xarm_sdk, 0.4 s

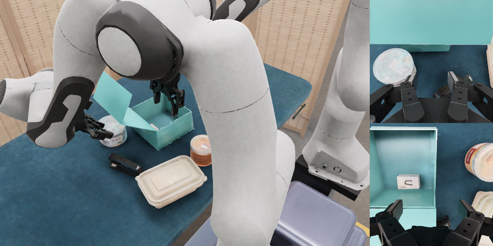R 454 43 166, 3 13 -99, -99 10 -2, 81. L 527 238 151, -8 -67 -74, -99 12 0, 47. Camera -151 606 820, 51 -55 -66, -74 -68 0
right.set_servo_cartesian([453.6, 42.9, 165.6, -179.0, 7.8, -95.9])
right.set_gripper_position(813)
left.set_servo_cartesian([527.1, 238.5, 151.2, 179.7, -42.2, -96.5])
left.set_gripper_position(469)

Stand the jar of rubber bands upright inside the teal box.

right.set_servo_cartesian([337.8, 51.6, 114.4, -180.0, 0.4, -95.8])
right.set_gripper_position(850)
left.set_servo_cartesian([527.1, 238.3, 151.2, 179.7, -42.2, -96.4])
left.set_gripper_position(473)
